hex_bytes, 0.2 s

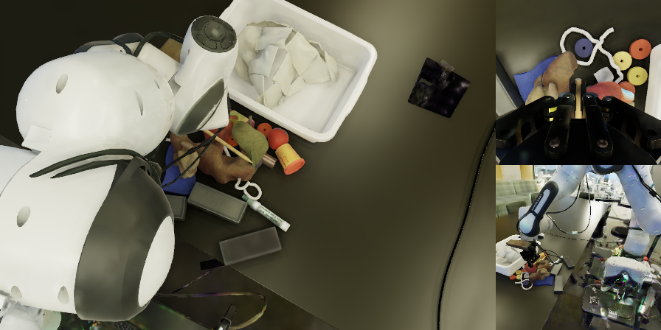R -121 922 377, -21 98 0, 53 11 84, 7. Camera 1029, 0 96 29, 100 0 0

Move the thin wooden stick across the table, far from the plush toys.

AB775C8607CC7D169EFFB
